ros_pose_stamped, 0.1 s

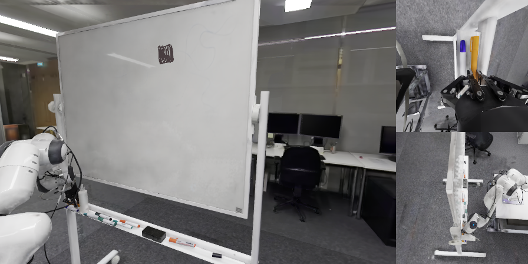R 523 506 18, 25 -1 -97, 97 6 25, 14. Camera -191 -724 705, 89 44 -16, 44 -90 1
pose: {position: {x: 0.5227, y: 0.5060, z: 0.0180}, orientation: {x: 0.680, y: 0.722, z: 0.085, w: 0.095}}
gripper: {position: 0.0137}

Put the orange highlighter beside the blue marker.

pose: {position: {x: 0.5264, y: 0.5133, z: 0.0086}, orientation: {x: 0.679, y: 0.723, z: 0.092, w: 0.088}}
gripper: {position: 0.0000}
